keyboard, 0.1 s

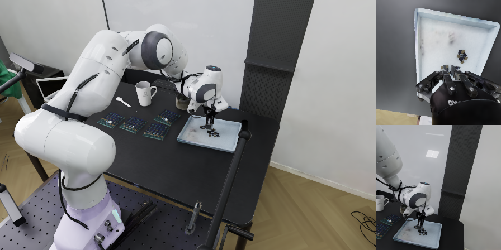R 99 830 980, -1 100 -1, 21 1 98, 20. Camera 862, -1 63 78, 100 1 0

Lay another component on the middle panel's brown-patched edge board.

> a1 f6
